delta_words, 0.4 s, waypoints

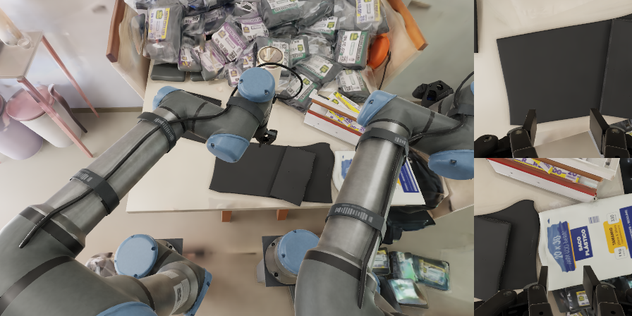R 458 647 388, -1 97 26, 98 5 -17, 35. L 50 706 421, 2 99 16, 97 2 -25, 53. Camera 964, 1 89 46, 100 -1 0

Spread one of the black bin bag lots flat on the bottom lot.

R close 1 L right 135 down 59 near 14 tipnear 7 cw 6 tipleft 1 close 13
